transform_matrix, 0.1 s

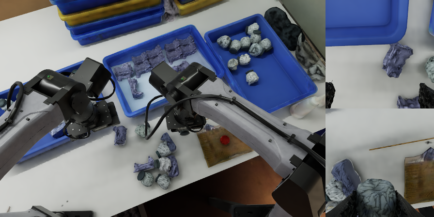R 269 -64 99, -5 -5 -100, 11 -99 4, 37. L 264 183 119, 0 0 -100, 35 -94 0, 85. Camera 103 2 702, 35 -1 -94, -2 -100 0
right matrix: 0.993 0.110 -0.052 0.269 0.107 -0.993 -0.048 -0.064 -0.057 0.042 -0.997 0.099; gripper: 0.037
left matrix: 0.936 0.352 0.003 0.264 0.352 -0.936 0.004 0.183 0.004 -0.002 -1.000 0.119; gripper: 0.085

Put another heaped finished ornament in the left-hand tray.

right matrix: 0.985 0.170 -0.011 0.284 0.170 -0.985 -0.005 -0.097 -0.011 0.003 -1.000 0.123; gripper: 0.030
left matrix: 0.923 0.384 -0.005 0.251 0.384 -0.923 0.004 0.149 -0.003 -0.006 -1.000 0.128; gripper: 0.086
